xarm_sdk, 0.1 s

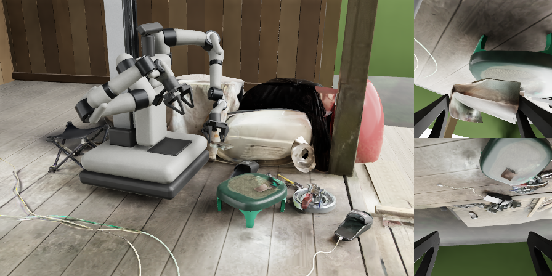R 276 -261 480, 57 0 -82, 3 100 2, 89. L 306 16 248, 24 -59 -78, 71 65 -27, 66. Camera 853 -1665 912, -31 89 -34, 94 33 0
right.set_servo_cartesian([275.9, -260.7, 480.0, 178.3, 35.0, 177.1])
right.set_gripper_position(843)
left.set_servo_cartesian([305.9, 15.8, 248.2, -160.7, 34.8, 143.6])
left.set_gripper_position(624)

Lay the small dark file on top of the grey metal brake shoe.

left.set_servo_cartesian([300.0, 23.2, 250.3, -160.2, 35.1, 141.3])
left.set_gripper_position(473)
